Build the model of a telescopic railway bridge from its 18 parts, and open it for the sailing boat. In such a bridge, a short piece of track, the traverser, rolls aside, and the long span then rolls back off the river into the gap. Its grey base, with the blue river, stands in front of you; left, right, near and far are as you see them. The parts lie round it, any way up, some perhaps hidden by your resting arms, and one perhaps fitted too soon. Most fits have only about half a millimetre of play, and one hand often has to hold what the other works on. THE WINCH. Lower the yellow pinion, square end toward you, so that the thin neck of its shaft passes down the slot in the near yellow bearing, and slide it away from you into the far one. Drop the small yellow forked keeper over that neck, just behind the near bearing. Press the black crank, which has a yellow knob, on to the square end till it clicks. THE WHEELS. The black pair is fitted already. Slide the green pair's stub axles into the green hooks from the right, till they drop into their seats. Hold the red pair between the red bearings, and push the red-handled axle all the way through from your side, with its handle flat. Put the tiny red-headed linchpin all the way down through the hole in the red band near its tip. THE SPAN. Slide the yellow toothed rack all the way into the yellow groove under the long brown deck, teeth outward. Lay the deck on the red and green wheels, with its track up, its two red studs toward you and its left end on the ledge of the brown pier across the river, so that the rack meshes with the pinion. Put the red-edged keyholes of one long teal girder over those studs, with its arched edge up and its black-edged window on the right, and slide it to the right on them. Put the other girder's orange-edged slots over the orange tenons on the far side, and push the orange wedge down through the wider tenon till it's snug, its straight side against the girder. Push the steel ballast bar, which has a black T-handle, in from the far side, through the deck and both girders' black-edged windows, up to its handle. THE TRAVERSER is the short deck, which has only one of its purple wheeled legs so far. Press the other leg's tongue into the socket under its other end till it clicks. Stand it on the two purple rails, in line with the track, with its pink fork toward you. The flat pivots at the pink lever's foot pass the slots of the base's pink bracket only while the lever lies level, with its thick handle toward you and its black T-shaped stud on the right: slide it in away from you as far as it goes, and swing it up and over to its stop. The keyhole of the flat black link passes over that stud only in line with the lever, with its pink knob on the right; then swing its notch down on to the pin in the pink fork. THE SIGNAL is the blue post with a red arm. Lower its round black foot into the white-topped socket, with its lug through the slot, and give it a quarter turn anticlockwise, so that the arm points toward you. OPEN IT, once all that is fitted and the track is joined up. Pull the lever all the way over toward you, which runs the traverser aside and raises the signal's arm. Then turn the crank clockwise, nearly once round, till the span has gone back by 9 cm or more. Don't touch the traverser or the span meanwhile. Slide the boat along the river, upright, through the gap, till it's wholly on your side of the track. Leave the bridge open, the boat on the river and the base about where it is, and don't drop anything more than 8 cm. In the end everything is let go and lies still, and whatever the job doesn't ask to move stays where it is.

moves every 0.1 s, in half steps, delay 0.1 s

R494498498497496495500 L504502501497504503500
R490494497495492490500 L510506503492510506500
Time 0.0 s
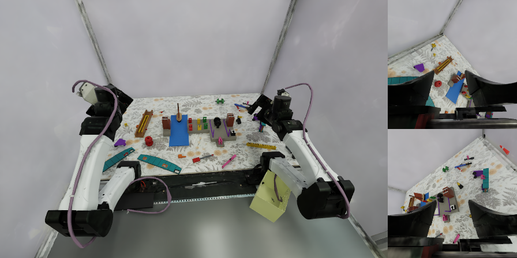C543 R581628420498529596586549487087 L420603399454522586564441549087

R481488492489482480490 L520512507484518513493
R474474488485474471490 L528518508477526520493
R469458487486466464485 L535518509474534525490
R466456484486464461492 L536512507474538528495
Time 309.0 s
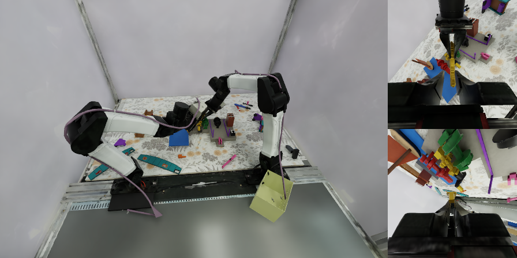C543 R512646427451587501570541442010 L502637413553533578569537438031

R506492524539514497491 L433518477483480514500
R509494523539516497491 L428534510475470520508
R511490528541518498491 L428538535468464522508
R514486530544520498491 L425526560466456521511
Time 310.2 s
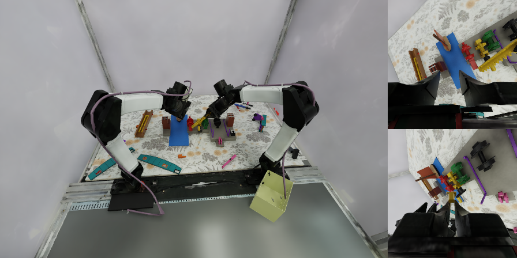C543 R521643432466575557561563453010 L478642436509568573591524467057

R549416535561542512491 L438518539460458482505
R550402525560540520491 L436520535462460480508
R549394513557538525491 L436520532462460480505
R539414513546530523491 L453520512468470485500
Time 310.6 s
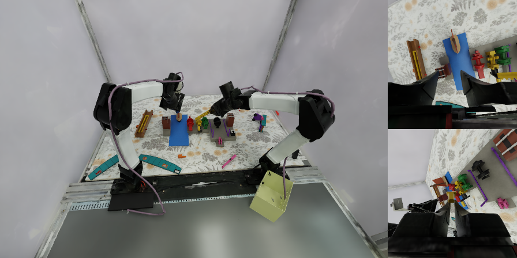C543 R528633433473558577551576461010 L469643446502577564598512484065

R537414506541528530491 L450520510468472485506
R538416499538524535491 L444522510465472486506
R532436496529520530491 L450516510469476487500
R532428490530518536491 L436524511467474490505
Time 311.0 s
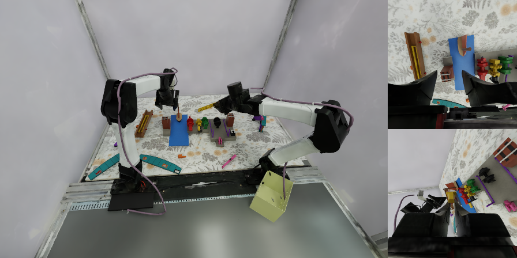C543 R533624431474542587538587469010 L462645453499583555600503497071

R532426490530518539491 L432532500461476490505
R528442489525516535491 L438526499464480490500
R529450485525514535491 L426534494460484495500
R526452485523514535491 L421540482456488499500
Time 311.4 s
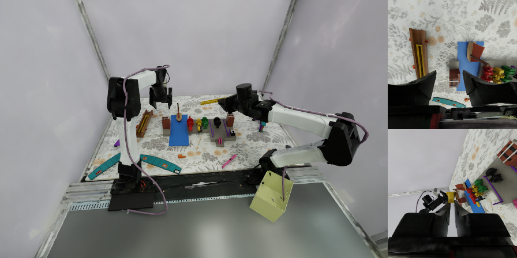C543 R536615428473530592524594476010 L452649457498589545600499507075

R527464484521512534491 L420540479455494501500
R525482474518512528491 L414546471452502504500
R520500467516510524491 L412550459448510505500
R515514468513508519491 L421544454451514505500
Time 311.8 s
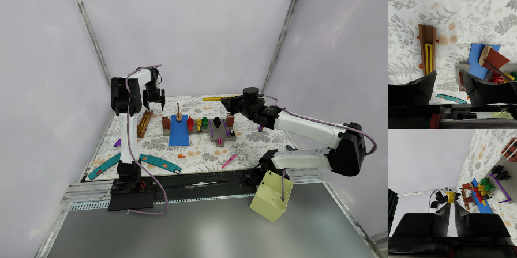C543 R539614423472522594513597481010 L440656460496595530599501512075

R513522469510510513491 L428538452454520505500
R515520476509512511491 L436532448456522502500
R514518478509510511491 L442524451460524500500
R516518485506510508491 L453518454466520500500
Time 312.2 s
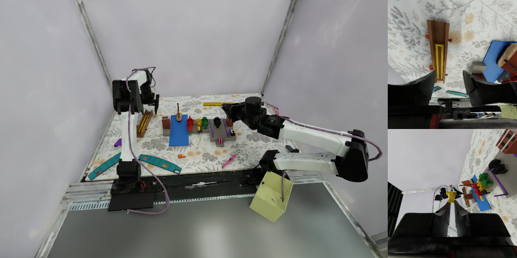C543 R539618416471519594510598484010 L431662458496599515600504505075

R516510493506512508491 L460516455470518498500
R515504497506510508491 L468512457473514498500
R514506499505510507491 L473510461477512496500
R513508500505508507491 L474508462477510496500
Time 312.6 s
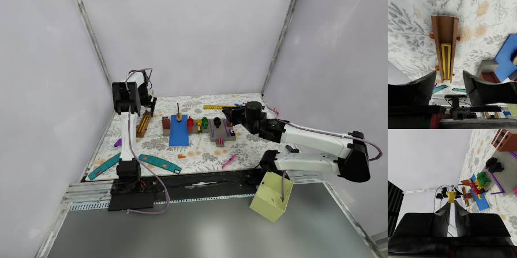C543 R540620414472518594509598484010 L426665457496600509600504498075

R511506499505508507491 L477508462478510495500
R510506501505508504491 L482508466481508497500
R509504502505508504491 L487512465483506496500
R509502505503508505491 L492512467484504497500
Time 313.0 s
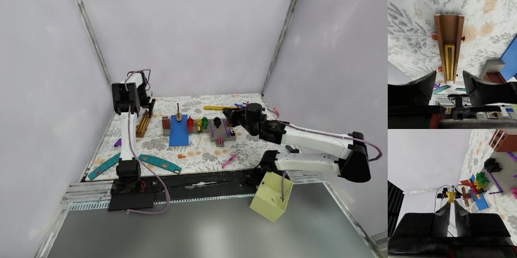C543 R540620413472517595509598484010 L423666457497600507600503495075

R509502505503506505491 L493512468484502497500
R509502505503506505491 L493512465484502497500
R509502505505506504491 L493512465484502497500
R507500504505506504491 L493510465484502497500
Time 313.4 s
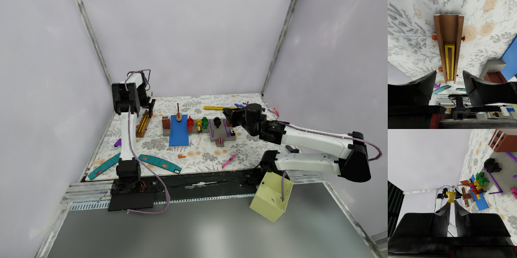C543 R541621414473517595508598484010 L424666457497600506600503495075

R505496504503504505491 L493510465484502497500
R503490503503502505491 L493510465484500497500
R500492500 L495510466484500497500
L497506473487500500500
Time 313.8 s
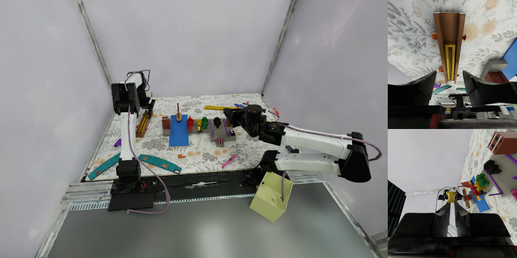C543 R541620414475515596506599486010 L423667455498600504600502495075

L500504482490502499500
R500504500 L503502490494502500500
R500504500 L502500494
R500504500
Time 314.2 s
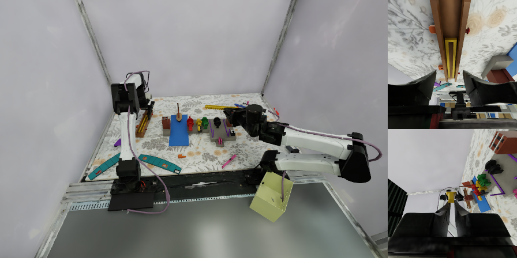C543 R541620414475515596505599486010 L422668453498600499600502494075

R500504500
R500504500 L502496504
L502496504
L502496504
L502496504
L502496504
R498504499 L500496503
R497502497 L500496503
R497502497 L500498503
L500498503
L500498503
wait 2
L503504503
L506510502501500498500
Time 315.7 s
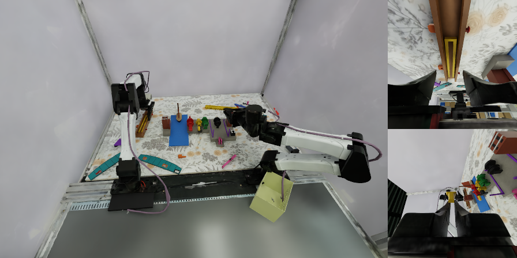C543 R541620414475515596506599486010 L422668452498600499600501494075

L506524502
L505532504
L502532510
L503520515507500498500
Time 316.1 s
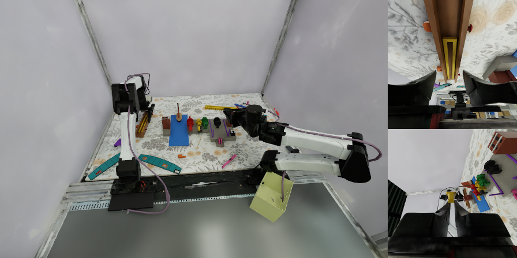C543 R541620414475515596506599486010 L423672451499600497600501494075

L503518515508500499500
L502518513506500500500
L502522510
L502516513
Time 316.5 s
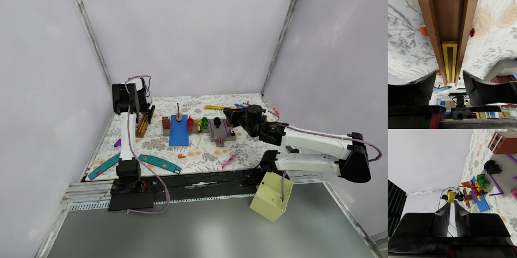C543 R541620414475515596506599486010 L422675451499600498600501494075

L502520513
L502522510
L502518510
L502514507
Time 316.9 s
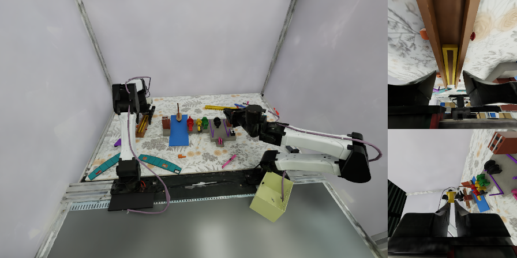C543 R541620414475515596506599486010 L422676452499600499600501494075

L503512505
L502512504
L503510505
L503508505
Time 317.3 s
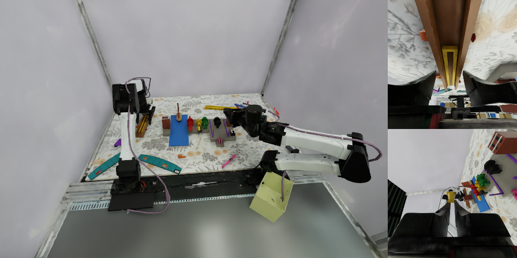C543 R541620414475515596506599486010 L422677452499600499600501494075

L502508504
L502508504
L502506501
L503506500
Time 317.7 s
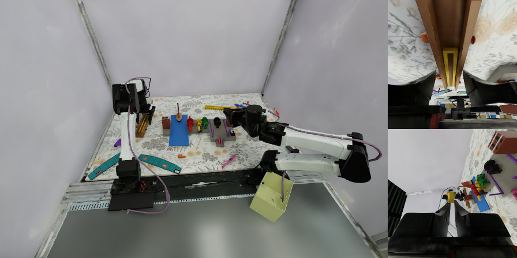C543 R541620414475515596506599486010 L422677453498600500600502494075

L503506500
L501506498
L501504498
hold
hold
